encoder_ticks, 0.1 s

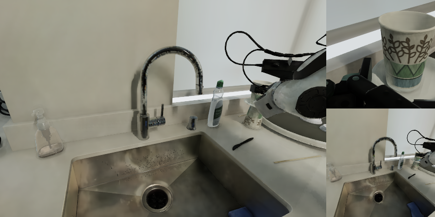R joints -6 -14 13 -152 -116 126 -35, 539 -91 226, 73 -66 -18, -67 -74 0, 88. Camera 131 552 392, 84 -37 -39, -39 -92 4
1978,1890,2196,314,726,3477,1648,88

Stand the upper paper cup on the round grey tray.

1961,1955,2176,351,671,3471,1683,88
